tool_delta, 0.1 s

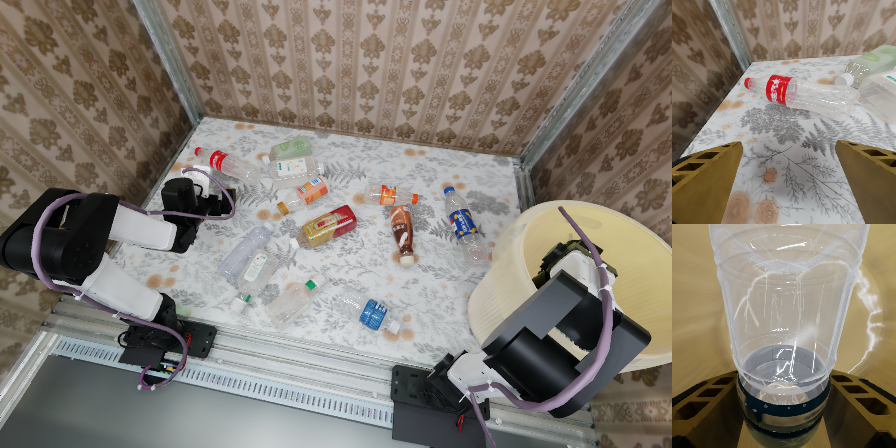R 406 699 213, 4 100 2, 58 -1 -82, 61. L -350 677 546, -2 43 90, 99 10 -2, 94. Camera 751, 0 84 54, 100 0 0

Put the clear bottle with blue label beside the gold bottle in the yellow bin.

R505495522501501501515 L500500500
